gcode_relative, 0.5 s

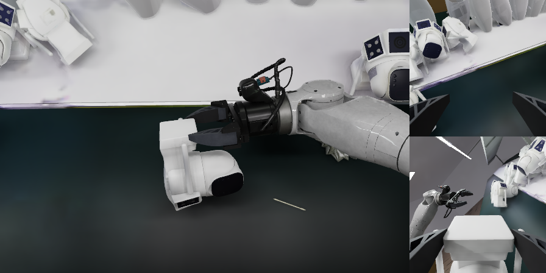R 369 23 176, -15 99 2, 69 12 -71, 76. L 260 419 205, 76 -29 -58, -39 -92 -5, 90. Camera 144 1 836, 31 0 -95, 0 -100 0

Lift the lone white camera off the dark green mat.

T1 G91 G1 X0.1 Y0.2 Z0.0 A-0.2 B-0.2 C0.1 S35.4
T2 G91 G1 X2.3 Y0.0 Z-0.8 A0.5 B0.0 C-0.1 S89.8
